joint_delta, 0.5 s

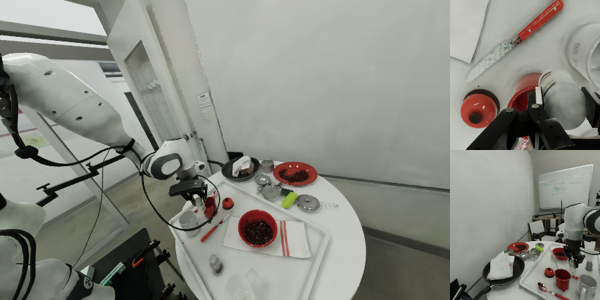R joints -13 12 17 -146 -7 154 -38, 444 45 150, -3 1 -100, -76 65 3, 38. Camera 304 -470 592, 55 74 -38, 71 -66 -25

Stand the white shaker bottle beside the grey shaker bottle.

R445478449397485608414462
